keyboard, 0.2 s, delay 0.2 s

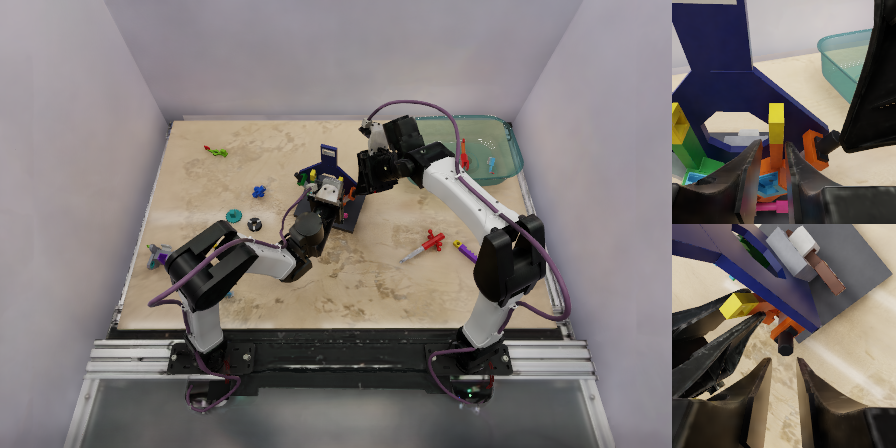R 67 779 533, -55 74 38, 80 35 49, 22. L 6 800 541, 32 -3 95, 95 -2 -32, 20. Camera 954, 0 87 48, 100 0 0

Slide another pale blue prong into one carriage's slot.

R> x1 L> a5 s13 x1
